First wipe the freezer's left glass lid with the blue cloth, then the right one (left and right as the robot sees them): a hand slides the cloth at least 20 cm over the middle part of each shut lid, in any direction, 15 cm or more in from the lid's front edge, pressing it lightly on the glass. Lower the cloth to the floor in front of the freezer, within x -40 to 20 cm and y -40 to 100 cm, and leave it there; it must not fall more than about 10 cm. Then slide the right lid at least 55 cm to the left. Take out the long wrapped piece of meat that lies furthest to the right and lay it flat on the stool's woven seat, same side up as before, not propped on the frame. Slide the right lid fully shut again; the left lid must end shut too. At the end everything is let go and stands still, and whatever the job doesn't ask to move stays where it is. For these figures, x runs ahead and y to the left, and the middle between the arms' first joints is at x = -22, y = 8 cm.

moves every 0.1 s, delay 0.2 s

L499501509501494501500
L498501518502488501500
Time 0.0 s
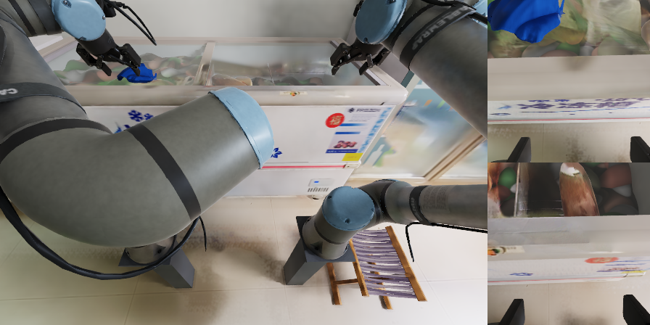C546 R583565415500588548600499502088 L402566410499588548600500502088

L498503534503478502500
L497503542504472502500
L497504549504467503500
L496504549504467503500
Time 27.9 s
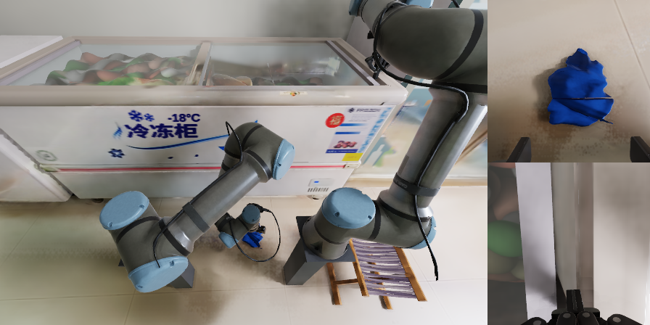C546 R648591471512599501599488502000 L512756365507597523596500472088

R486500500503500500500
R483499500503500500500
R477499500
R474499500
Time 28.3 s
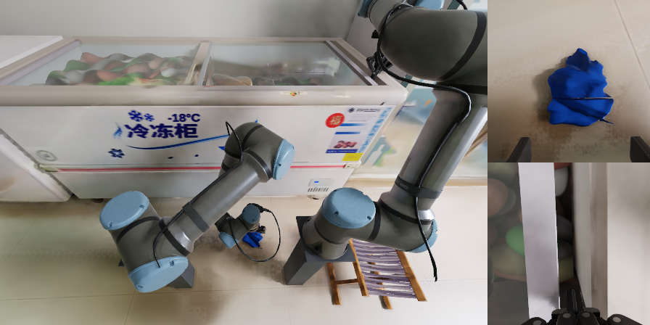C546 R645592471501600504600499502000 L512756365507597523596500472088

R463499499501499500500
R456499499502499500500
R441499499
R433499499503500500500
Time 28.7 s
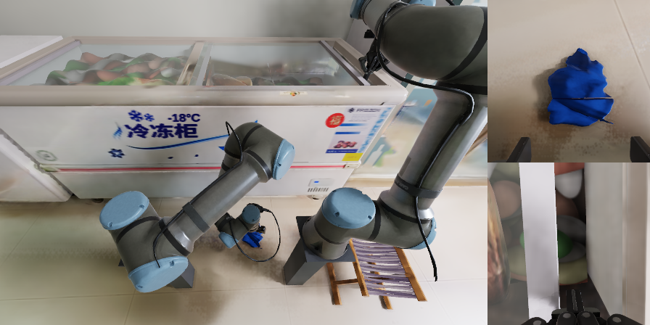C546 R635592471501600506600499502000 L512756365507597523596500472088

R425499499503500501500
R424499498504500501500
R423499499
R422499498503500500500
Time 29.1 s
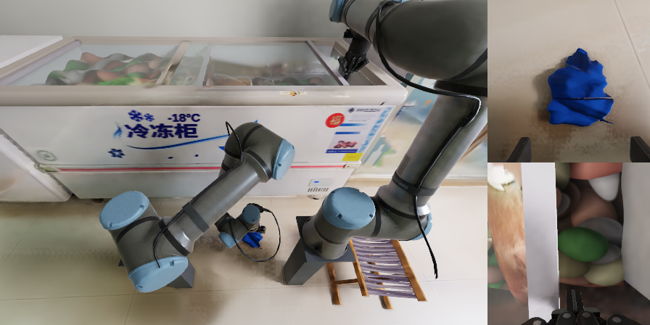C546 R611592470500600509600500502000 L512756365507597523596500472088

R423499499
R424499498503500500500
R423499499503500500500
R423499498503500500500
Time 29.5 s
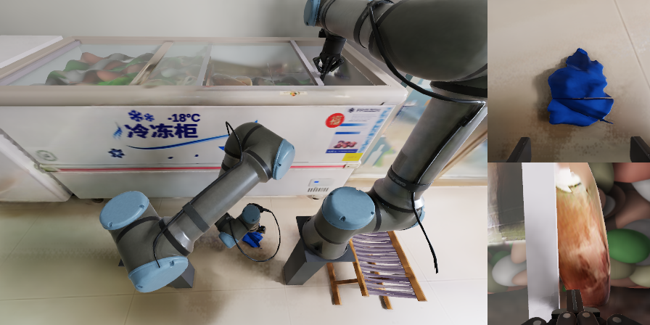C546 R584593470500599512600500502000 L512756365507597523596500472088

R423499498503500500500
R423499498
R423499498503500500500
R423500498503500500500
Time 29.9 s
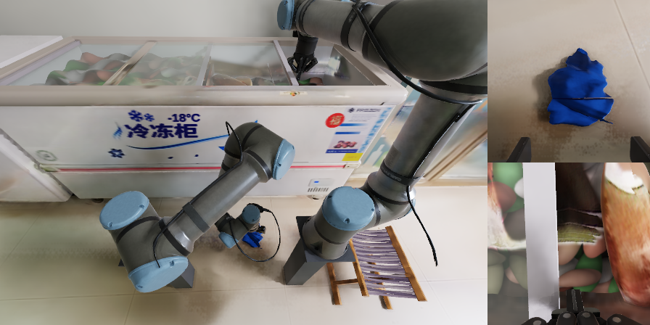C546 R556592469500599515600499502000 L512756365507597523596500472088

R424500498503500501500
R426500499503500501500
R435499499
R444499499502500500500
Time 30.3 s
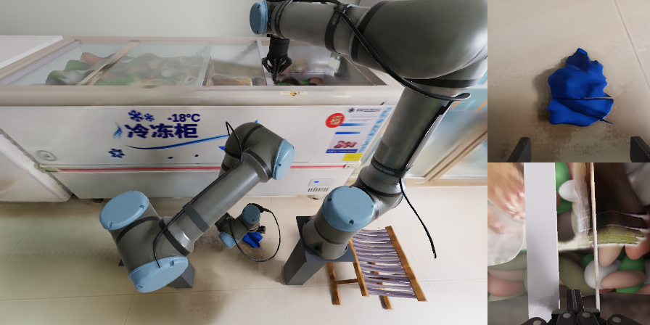C546 R529593469500598518600499502000 L512756365507597523596500472088

R459499499
R467500499502500500500
R482500500
R491500500
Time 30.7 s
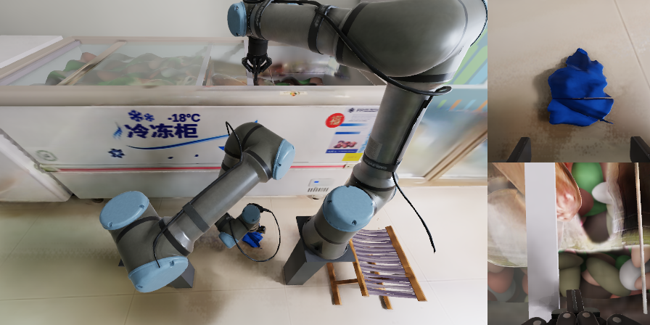C546 R511592468500598520600500502000 L512756365507597523596500472088

hold
hold
hold
R515497503
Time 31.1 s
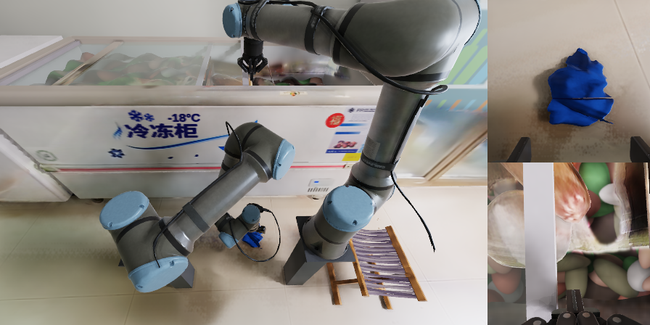C546 R507593468500598521600500502000 L512756365507597523596500472088

R530494507
R552492511499499500514
R560492511498498500510
R568495512497496500527
R568496512496496500514
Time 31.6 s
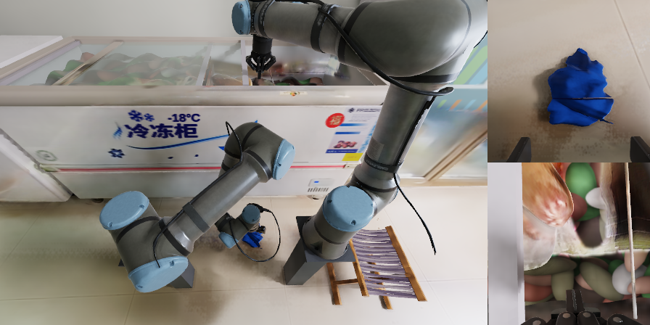C546 R519591471500598521600500502007 L512756365507597523596500472088

R569498512496495499534
R569499513495495499520
R569499512496495499534
R569499513495496500520
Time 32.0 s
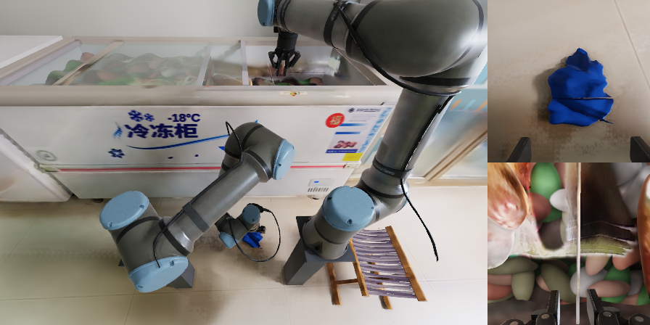C546 R544590475500599516600499508035 L512756365507597523596500472088

R568501512496496500533
R568503513496495500520
R560514513497496500524
R553523514497497500511
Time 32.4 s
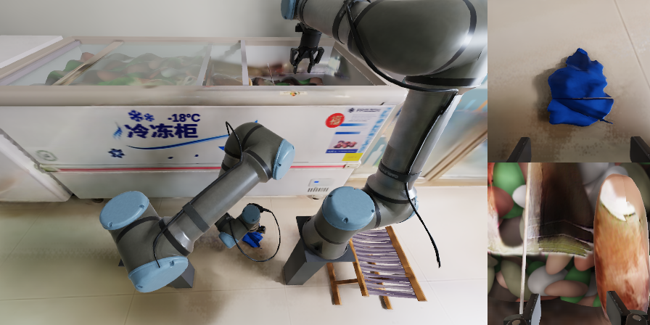C546 R568590480499599510599499514069 L512756365507597523596500472088

R539536513498499500508
R531539512
R521541510
R519538509
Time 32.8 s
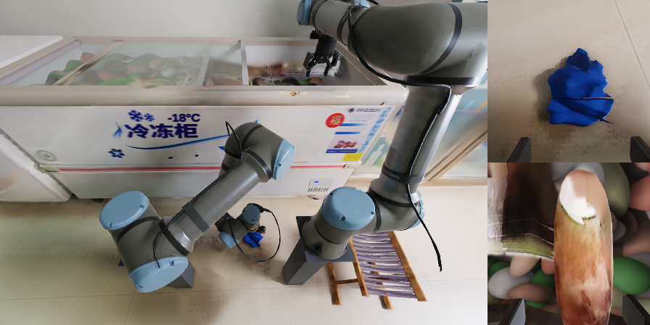C546 R586599485499600507599500517087 L512756365507597523596500472088

R511524506
R505511502
hold
hold
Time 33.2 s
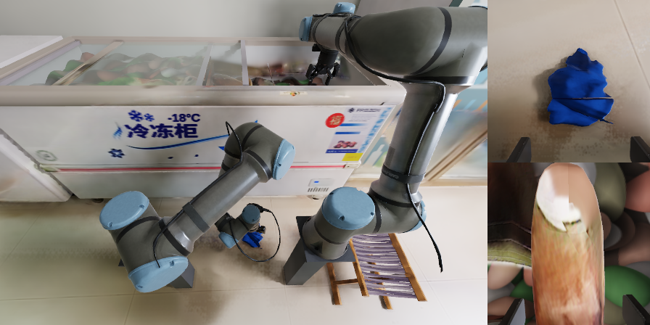C546 R592610488499600507599500517087 L512756365507597523596500472088

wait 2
R499510499
R498521498
R498528498
R498527499
R499525500
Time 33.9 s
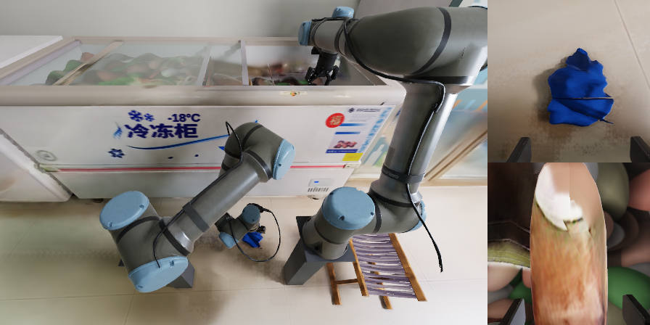C546 R592615487499600507599500517087 L512756365507597523596500472088

R500525500
R500527500
R500528500
R500529499
